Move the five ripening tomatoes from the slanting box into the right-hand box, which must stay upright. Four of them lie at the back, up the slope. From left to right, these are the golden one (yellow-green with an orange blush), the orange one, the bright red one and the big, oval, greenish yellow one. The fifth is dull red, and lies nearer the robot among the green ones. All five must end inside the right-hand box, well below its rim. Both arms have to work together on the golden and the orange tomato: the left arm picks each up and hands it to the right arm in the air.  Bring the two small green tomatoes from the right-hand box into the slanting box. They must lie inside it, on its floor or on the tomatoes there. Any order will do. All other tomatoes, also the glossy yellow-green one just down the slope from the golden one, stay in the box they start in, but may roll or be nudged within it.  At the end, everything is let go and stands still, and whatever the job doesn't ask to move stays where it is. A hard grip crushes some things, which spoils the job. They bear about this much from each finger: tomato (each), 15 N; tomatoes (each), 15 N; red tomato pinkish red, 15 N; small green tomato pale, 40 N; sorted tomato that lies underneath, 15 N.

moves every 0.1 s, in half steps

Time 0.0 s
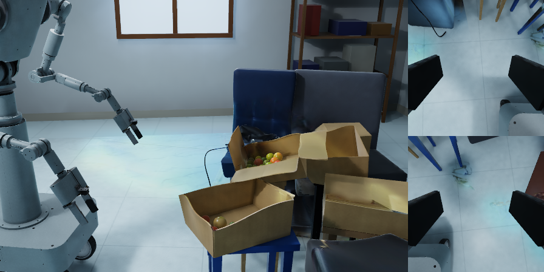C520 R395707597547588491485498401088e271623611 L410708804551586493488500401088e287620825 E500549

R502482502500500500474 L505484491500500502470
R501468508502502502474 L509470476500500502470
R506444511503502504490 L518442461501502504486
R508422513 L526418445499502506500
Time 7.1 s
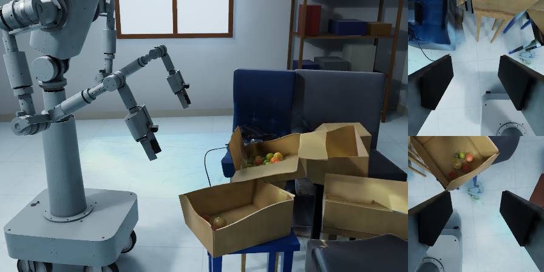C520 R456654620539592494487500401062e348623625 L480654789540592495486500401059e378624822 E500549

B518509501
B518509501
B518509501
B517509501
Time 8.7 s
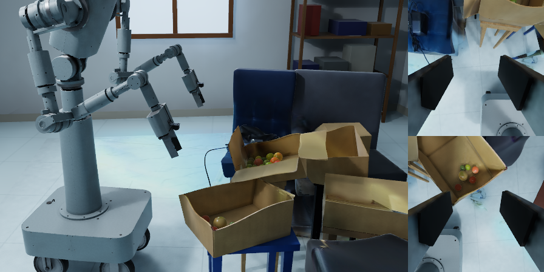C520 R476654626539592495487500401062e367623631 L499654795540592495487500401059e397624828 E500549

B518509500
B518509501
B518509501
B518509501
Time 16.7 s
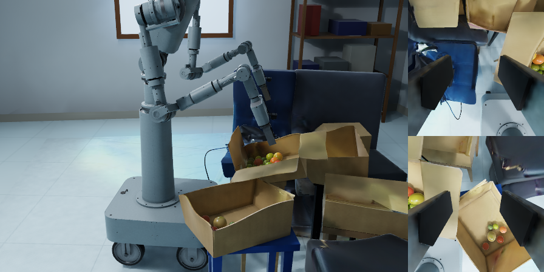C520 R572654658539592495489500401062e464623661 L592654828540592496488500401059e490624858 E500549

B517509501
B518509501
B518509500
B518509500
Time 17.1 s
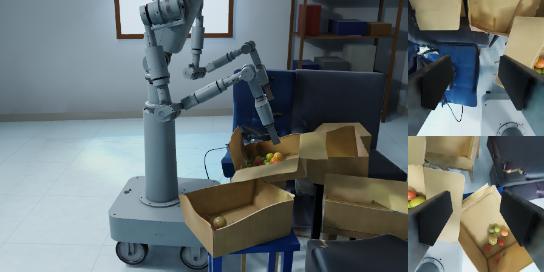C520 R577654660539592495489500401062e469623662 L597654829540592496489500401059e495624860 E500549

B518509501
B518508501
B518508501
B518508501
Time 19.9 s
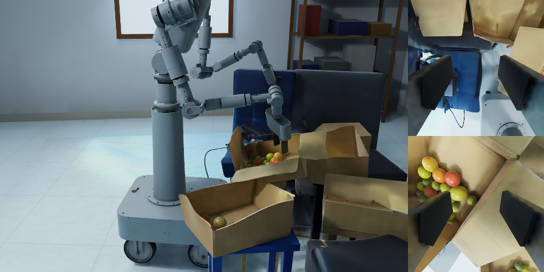C520 R591683708517593532542523412062e491622674 L607654833540592496489500401059e504624863 E476571

R509564603515460510500
R511560597515464510500
R509556573509478509500
R509548557506488503500
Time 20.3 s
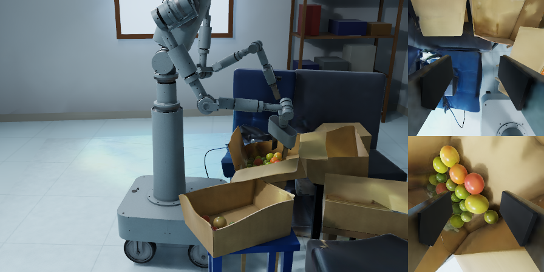C520 R593696727503590543558533426062e503618680 L607654833540592496489500401059e504624863 E476571

R502538533503494501500
R500526516
R499512507
hold
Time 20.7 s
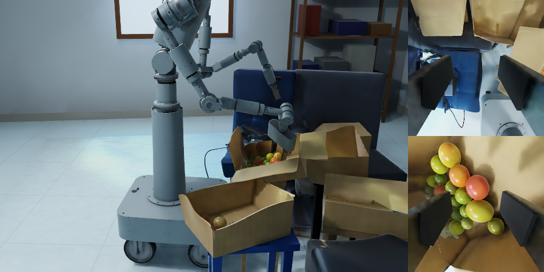C520 R593701730502590544559534427062e506617682 L607654833540592496489500401059e504624863 E476571

hold
hold
R504514507500498500495
R507530517501498497495
R507546526
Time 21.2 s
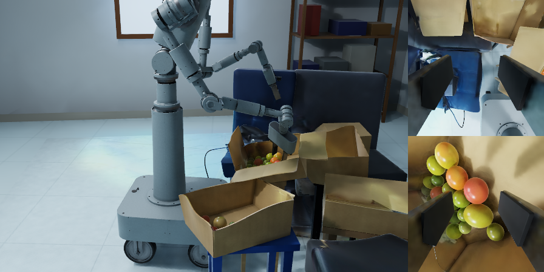C520 R594706732503590544560533427058e507617684 L607654833540592496489500401059e504624863 E476571

R506558531500498500500
R503550526
R502536520
R502526515
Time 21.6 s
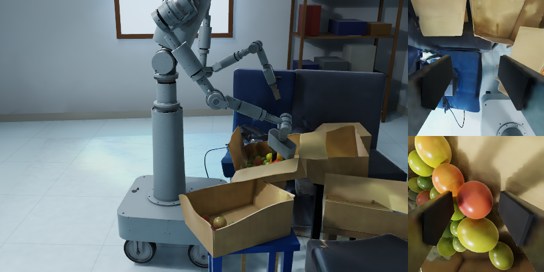C520 R595716737503590544561533428058e512614687 L607654833540592496489500401059e504624863 E476571

R501520513
R501510506
hold
hold
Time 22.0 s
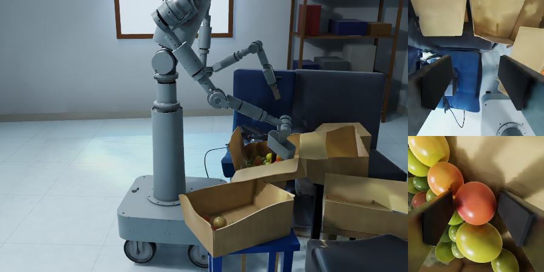C520 R595718738503590544561533428058e513614688 L607654833540592496489500401059e504624863 E476571

hold
R501500502500500500495
R501500502500500500495
R500500500500500500495
R500500500500500500495
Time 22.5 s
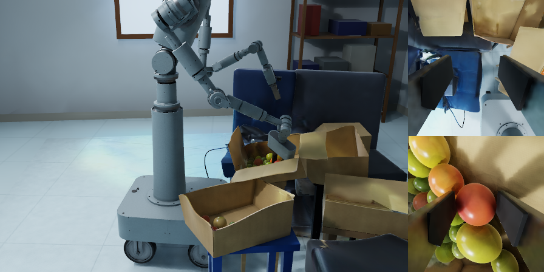C520 R595717738503590544561533428051e513614688 L607654833540592496489500401059e504624863 E476571

R500500500500500500495
R500500500500500500495
R500500500500500500495
R496484500
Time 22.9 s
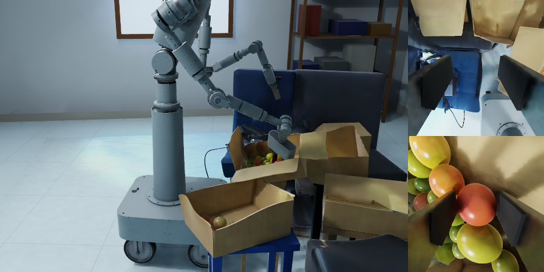C520 R595717739503590544561533428050e513614688 L607654833540592496489500401059e504624863 E476571

R491468500500500500508
R491452491
R494444481
R498438471
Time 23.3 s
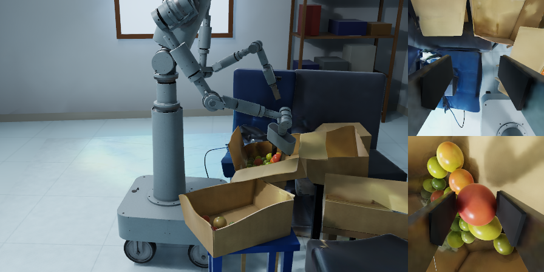C520 R593706737503590544561533428050e508616686 L607654833540592496489500401059e504624863 E476571

R498434467
R500454475
R500470484
R501486493
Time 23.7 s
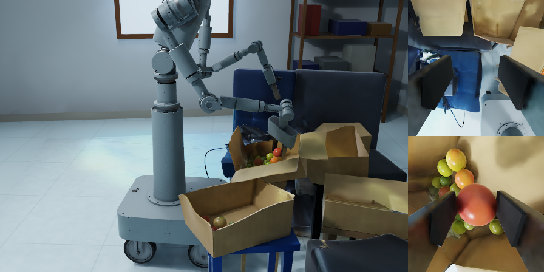C520 R593697732503590544561533428050e505618683 L607654833540592496489500401059e504624863 E476571

R501496497
hold
hold
R496482493
R491464484498504501500
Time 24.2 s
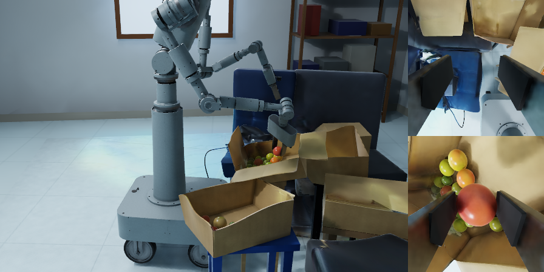C520 R592694731503590544561533428050e503618682 L607654833540592496489500401059e504624863 E476571

R475462447497508502500
R457466414495510503500
R448482394493514504500
R443492385495514503500
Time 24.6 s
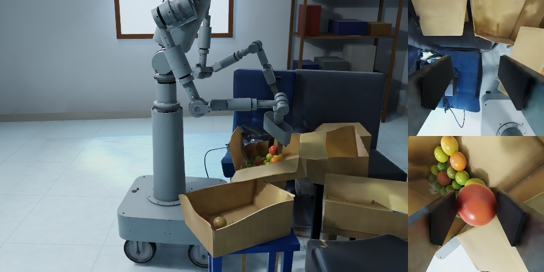C520 R584688713504592540554532422050e494621673 L606654833540592496489500401059e504624863 E476571

R440500380495512503500
R438502379493512504500
R439502381493512504500
R440502383495512503500
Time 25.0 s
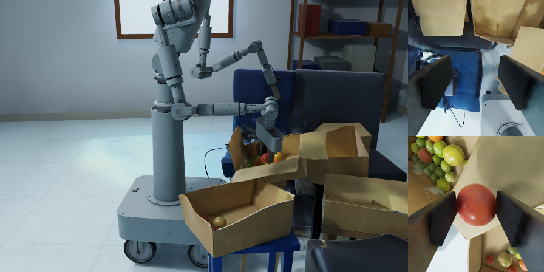C520 R571688688505593536546530416050e480622661 L606654833540592496489500401059e504624863 E476571

R439506381495514503500
R439510381493514504500
R441532389493514504500
R444554394491516505500
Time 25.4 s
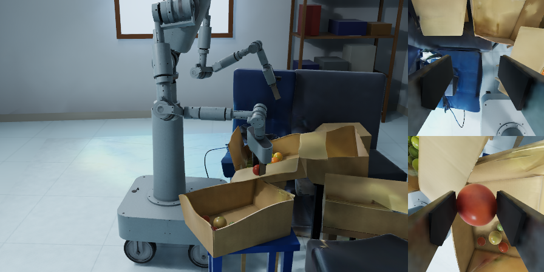C520 R559692663507595531536526410050e468620651 L606654833540592496489500401059e504624863 E476571

R459586429492516507500
R473614460494514506500
R488624495496512505500
R499626514496512505500
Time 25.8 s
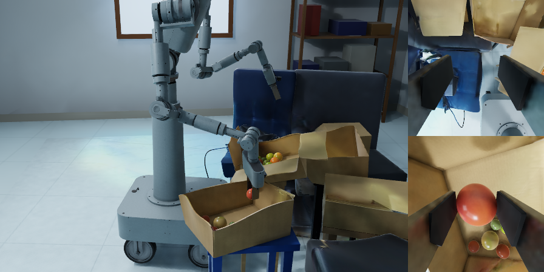C520 R554717655506597525524523406050e465621653 L607654833540592496489500401059e504624863 E476571

R502608524497508504500
R504592520497506502500
R504570516
R503552517
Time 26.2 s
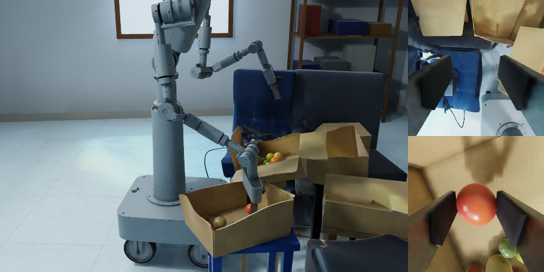C520 R554736659506597523521521404050e471622658 L607654833540592496489500401059e504624863 E476571

R502536512
R504526507
R502514503
hold
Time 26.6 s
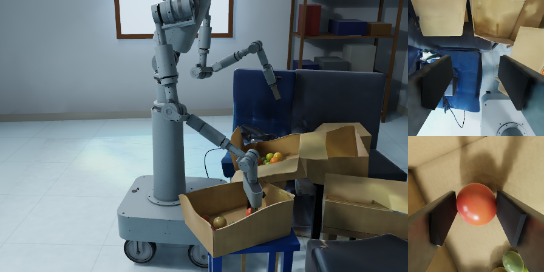C520 R554740660506597523520521404050e474622659 L607654833540592496489500401059e504624863 E476571

hold
hold
R500498500500500500514
R500498500500500500509
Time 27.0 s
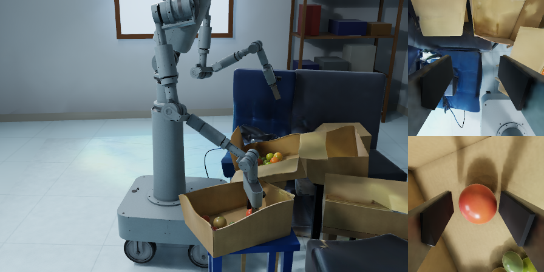C520 R555740660506597523521521404060e474622659 L607654833540592496489500401059e504624863 E476571

hold
hold
hold
hold
hold
